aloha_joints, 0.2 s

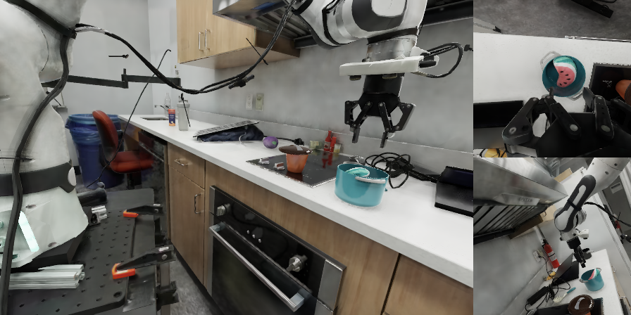R joints -7 32 -3 -85 2 117 -30, 696 -112 149, 0 0 -100, -34 94 1, 59. Camera 200 -465 233, 37 89 -26, 93 -37 5
[-0.119, 0.564, -0.052, -1.476, 0.031, 2.043, -0.516, 0.67]

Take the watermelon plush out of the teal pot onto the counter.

[-0.122, 0.548, -0.045, -1.529, 0.026, 2.081, -0.579, 0.67]
